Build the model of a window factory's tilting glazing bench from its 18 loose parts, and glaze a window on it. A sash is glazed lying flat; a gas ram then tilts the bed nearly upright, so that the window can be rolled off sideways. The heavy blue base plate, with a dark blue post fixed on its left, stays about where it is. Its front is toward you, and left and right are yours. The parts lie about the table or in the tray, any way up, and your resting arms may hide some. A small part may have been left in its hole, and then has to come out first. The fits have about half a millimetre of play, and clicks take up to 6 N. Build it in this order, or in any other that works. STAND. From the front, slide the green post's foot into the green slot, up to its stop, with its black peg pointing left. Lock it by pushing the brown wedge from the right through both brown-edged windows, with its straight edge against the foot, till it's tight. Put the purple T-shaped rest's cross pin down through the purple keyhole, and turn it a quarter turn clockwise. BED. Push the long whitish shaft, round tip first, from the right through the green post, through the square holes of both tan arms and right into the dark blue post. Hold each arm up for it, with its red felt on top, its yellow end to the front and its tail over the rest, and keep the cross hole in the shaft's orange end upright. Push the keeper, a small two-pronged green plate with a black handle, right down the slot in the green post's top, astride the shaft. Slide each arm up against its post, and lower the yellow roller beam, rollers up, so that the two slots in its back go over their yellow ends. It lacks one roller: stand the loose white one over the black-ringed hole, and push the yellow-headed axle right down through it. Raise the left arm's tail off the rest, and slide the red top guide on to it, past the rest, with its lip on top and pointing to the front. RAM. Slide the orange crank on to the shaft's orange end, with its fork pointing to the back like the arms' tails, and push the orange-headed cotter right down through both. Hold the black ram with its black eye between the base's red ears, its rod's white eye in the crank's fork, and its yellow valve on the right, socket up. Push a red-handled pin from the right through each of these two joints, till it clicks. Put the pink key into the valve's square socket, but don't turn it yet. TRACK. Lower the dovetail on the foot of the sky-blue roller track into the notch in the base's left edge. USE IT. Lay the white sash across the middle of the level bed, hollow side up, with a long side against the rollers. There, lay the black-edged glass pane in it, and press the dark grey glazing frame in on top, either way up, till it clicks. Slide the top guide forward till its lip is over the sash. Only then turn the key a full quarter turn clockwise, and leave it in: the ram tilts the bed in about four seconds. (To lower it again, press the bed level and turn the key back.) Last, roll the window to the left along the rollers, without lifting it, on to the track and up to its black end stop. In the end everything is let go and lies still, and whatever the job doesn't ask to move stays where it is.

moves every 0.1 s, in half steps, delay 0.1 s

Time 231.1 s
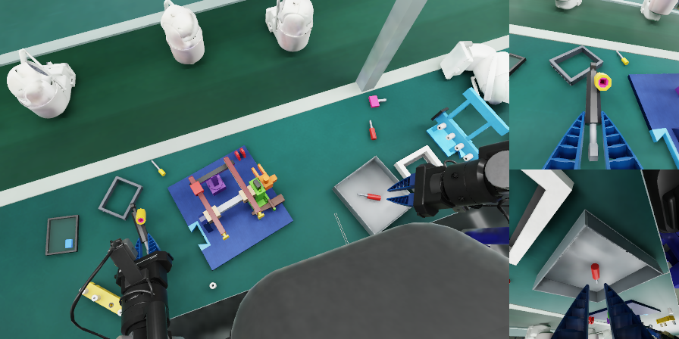C570 R586708308451587511478500402019e616644236 L438705285473549583590483540020e460649164

L520394574522514501490e443502532
L509476516504506501490
hold
hold
hold
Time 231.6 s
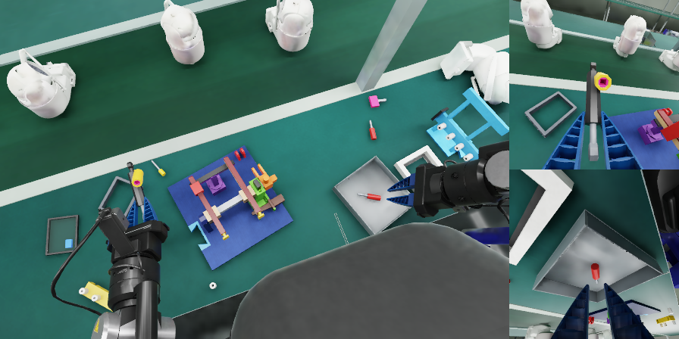C570 R586708308451587511478500402019e616644236 L440687298480538590593478530020e448649170

hold
L501498506500500498490e501502504
L505498515500498492490e494506515
L508494528499498485490e483508529
L515492542499498479490e471508545
L522486554498500475490e464510559
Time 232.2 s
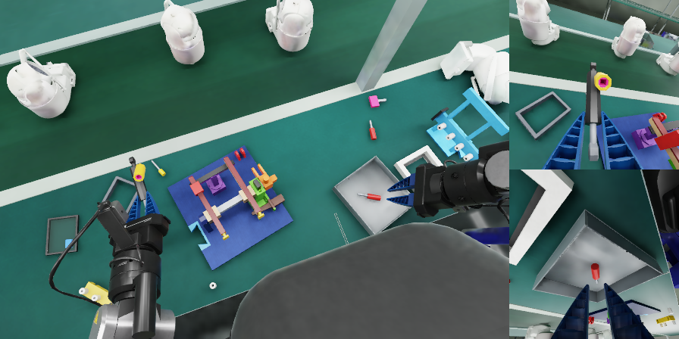C570 R586708308451587511478500402019e616644236 L442686302482540590590471531020e446650175

L533482563494502472490e459508573
L542478567493502468490e456502584
L552472567489506467490e454496594
L559468563484508470490e452486602
L565460556480510471490e452476608
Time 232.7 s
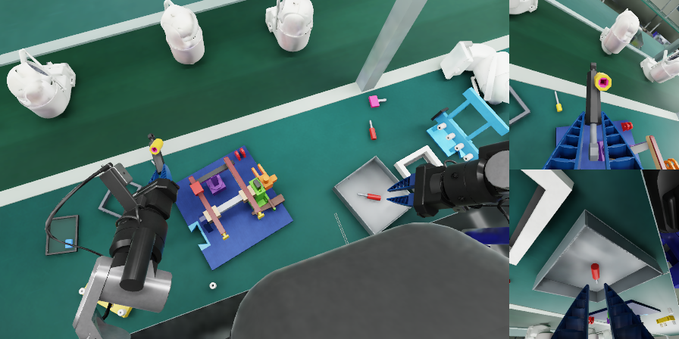C570 R586708308451587511478500402019e616644236 L453682317497551586579449533020e436650194

L572458545477512474490e456466609
L570452533474514480490e461456608
L568450516473514485490e465446605
L561446504472514489490e469438598
L553446492470514495490e477434589
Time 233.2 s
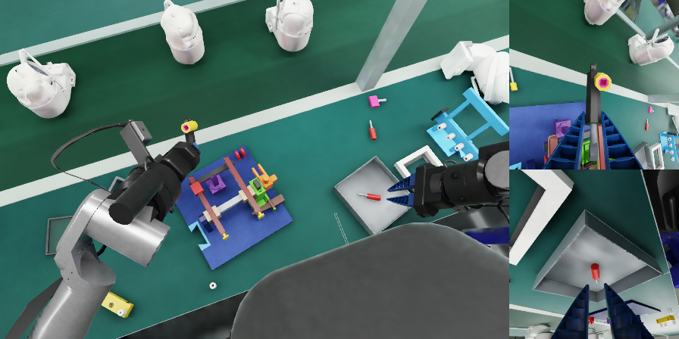C570 R586708308451587511478500402019e616644236 L471672324518569570571441539020e426640220

L541444483473512500490e482432580
L532446477475510502490e486432569
L521454472476510505490e489434557
L515456473480508508490e494440546
L506464475484506507490e496450536
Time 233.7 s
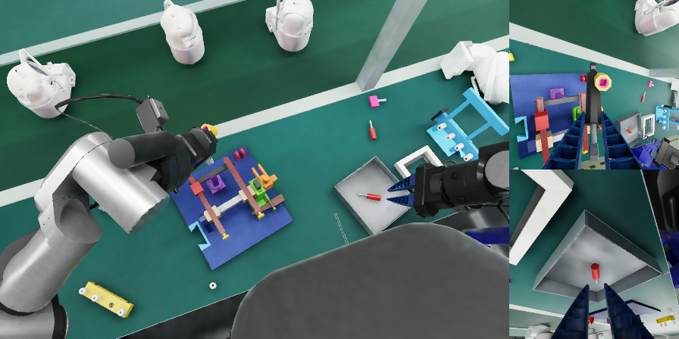C570 R586708308451587511478500402019e616644236 L481660317524584549576452545020e422625238

L505472481490504506490e497464524
L498484489495500505490e499478514
L501492496e501490506
hold
hold
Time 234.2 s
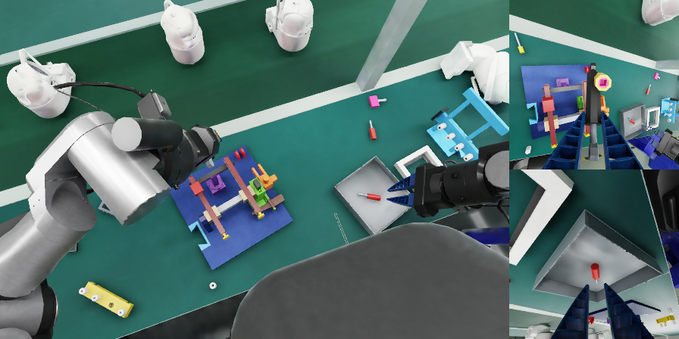C570 R586708308451587511478500402019e616644236 L482655313522588543578458546020e422618243

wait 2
L501504502498500500490e503500503
L512516509494500499490e512502511
L527534518490498498490e525504524
L539548525486496497490e537506535
L546562531485496501490e548504542
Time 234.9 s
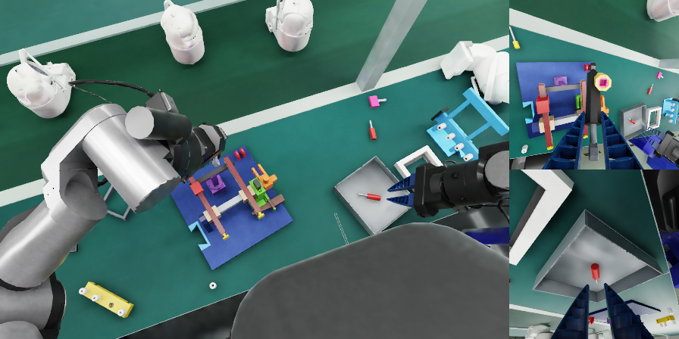C570 R586708308451587511478500402019e616644236 L485660315522590538577460549020e425618246

L550572532485496505490e559502546
L551582528484496509490e567500548
L546584525485496511490e571498547
L536582523486496515490e574494542
L526578522489496520490e577492538
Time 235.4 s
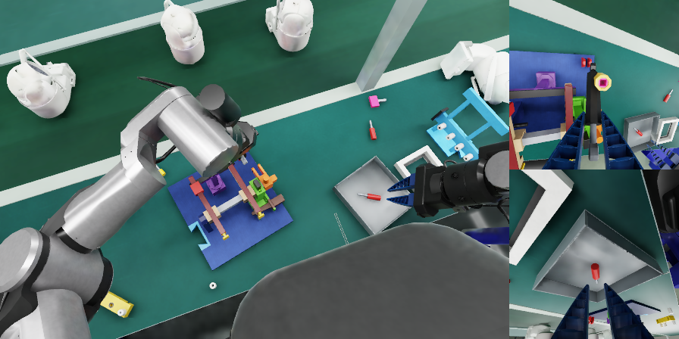C570 R586708308451587511478500402019e616644236 L497680322515595526577472557020e440618257

L517568522495496521490e574490534
L508554520497498522490e566490526
L497540520499498520490e555492519
L496528518503498515490e542494512
L497516512502500509490e525496506
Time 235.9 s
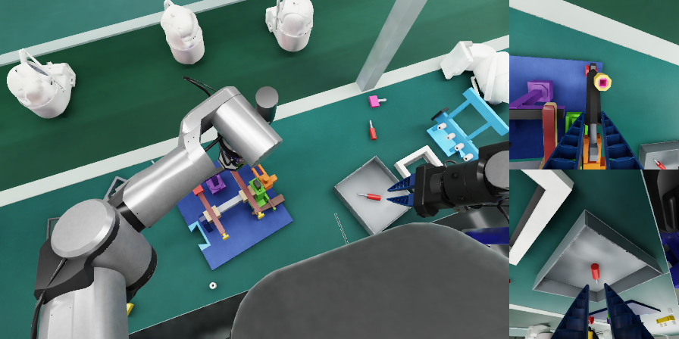C570 R586708308451587511478500402019e616644236 L499694327498598522579488560020e456616264

L499506506e512498503
hold
hold
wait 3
L502504499
L503508495
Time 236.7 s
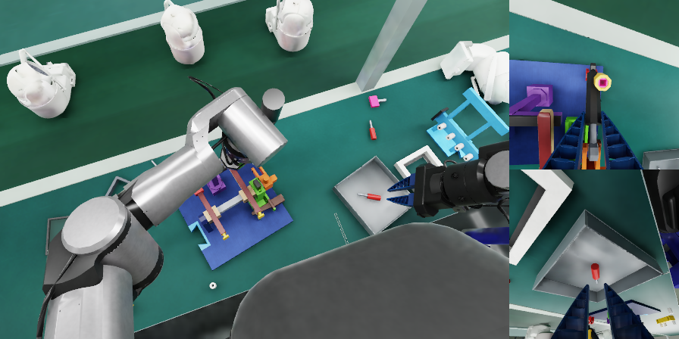C570 R586708308451587511478500402019e616644236 L499695328495597523580490560020e459616264

L503508495
L504506493
L503506495
L504508493
L503506495
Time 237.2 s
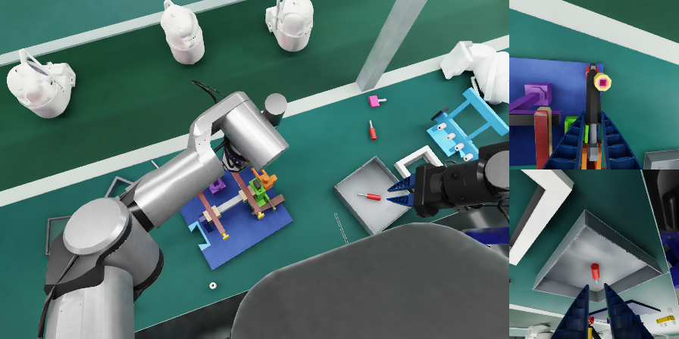C570 R586708308451587511478500402019e616644236 L500697327495597523580490560020e459616264

L505506495e497490503
L505506495e497488503
L501504496
L501504494
L503504495
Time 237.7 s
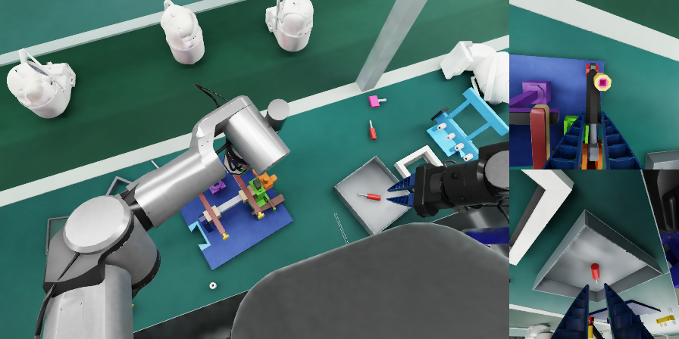C570 R586708308451587511478500402019e616644236 L500698326495597523580490560020e458616264

L503506497
L503506497
L503506495
L504506493
L504506493
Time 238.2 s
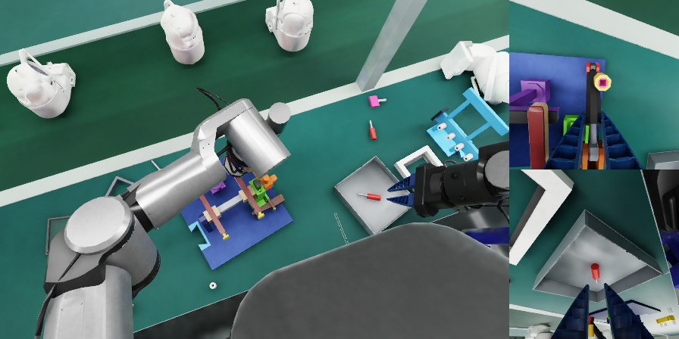C570 R586708308451587511478500402019e616644236 L501699325495597523580490560020e458616264

L501504496e499490504
Le499490504
hold
hold
hold
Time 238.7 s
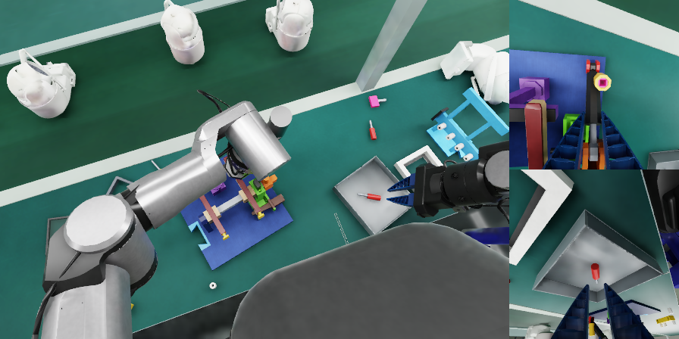C570 R586708308451587511478500402019e616644236 L501700324495597523580490560020e458615265

hold
hold
R494510501500500500510
R489520502500498502510
R485524503500496502506
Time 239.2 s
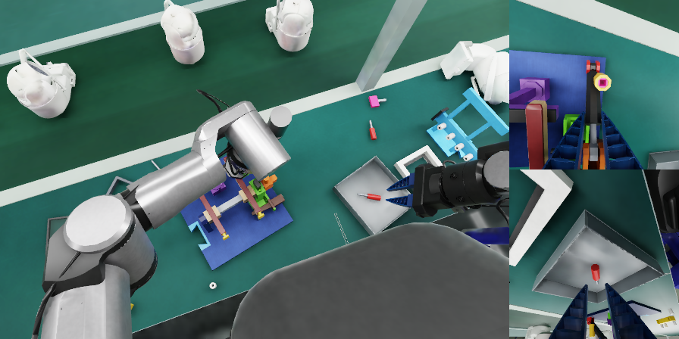C570 R585709308451587511478500402025e615644237 L501700324495597523580490560020e458615265

R485524505
R485522505
R487522503
R487522503
R487522503
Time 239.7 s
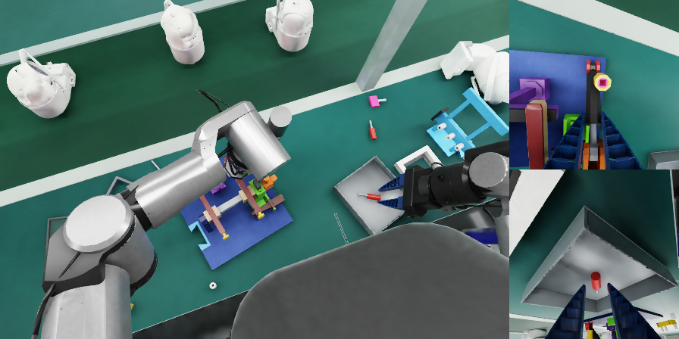C570 R582715309451586510480500402028e613646238 L501700324495597523580490560020e458615265

R489516504
R491512502
R496506501
hold
R500500500500500500471
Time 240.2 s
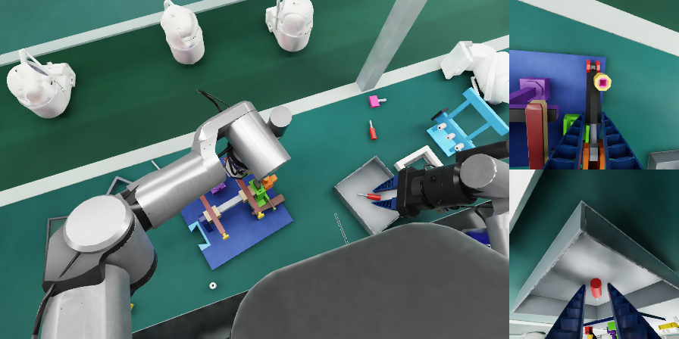C570 R580718309450586510480500402028e611647239 L501700324495597523580490560020e458615265

R500500500500500500471
R500500500500500500484
R500500500500500500488
R500500500500500500488
R500500500500500500488
R500488500
R500476500
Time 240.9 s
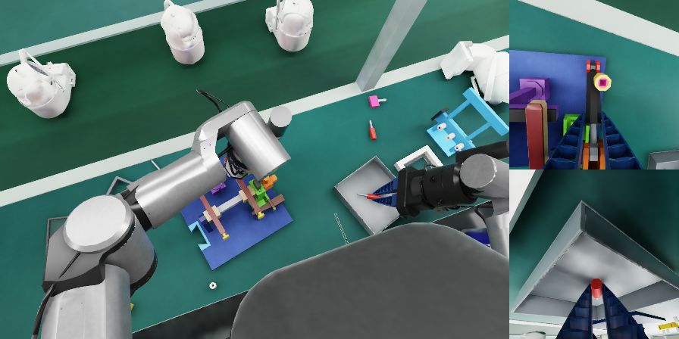C570 R580718309450586510480500402012e611647239 L501700324495597523580490560020e458615265

R502478500
R504478499
R502472499
R502476499
R502478499
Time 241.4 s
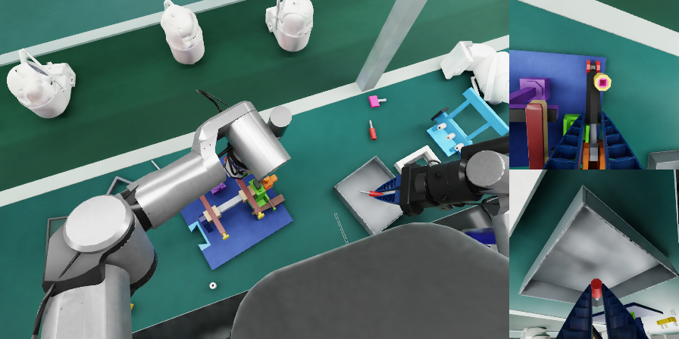C570 R580712310450586510480500402012e613646238 L501700324495597523580490560020e458615265

R502474499
R504476501
R502488499
R503498497
hold
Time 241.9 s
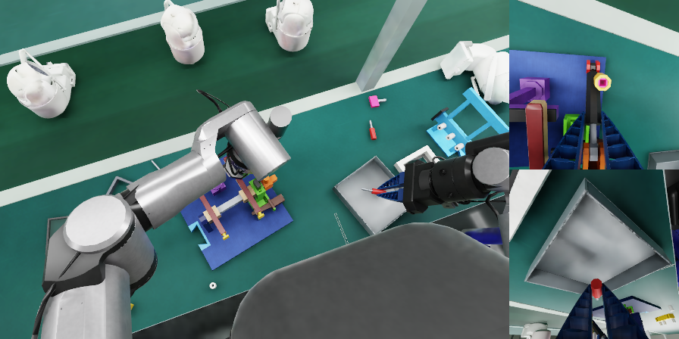C570 R580708310450586510480500402012e614645239 L501700324495597523580490560020e458615265

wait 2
R492500508501496502490e498500508
R466498533506488508490e492504535
R429492568513480513490e482506570
R403486592519472517490e472504596
R394476605521468517490e464496611
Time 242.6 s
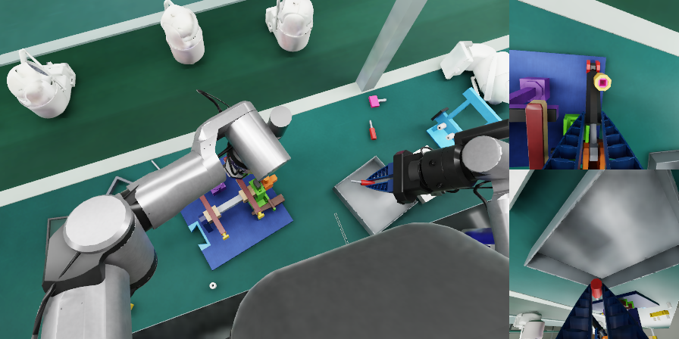C570 R571707318444582510490505401012e611645247 L501700324495597523580490560020e458615265

R395468607522470513490e461486614
R409464600522474511490e462478602
R431466578519478506490e467476581
R458476550512488503490e478482550
R480486524506494501490e491490522
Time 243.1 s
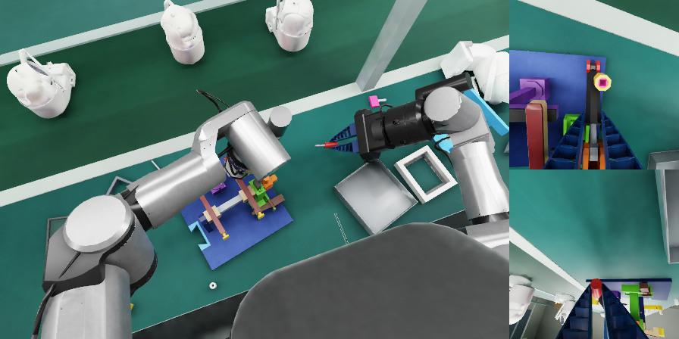C570 R550701340434575509511522403012e603642269 L501700324495597523580490560020e458615265

R496498507
hold
hold
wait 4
R474510504504496501490e486504507
R408536516516482502490e449508525
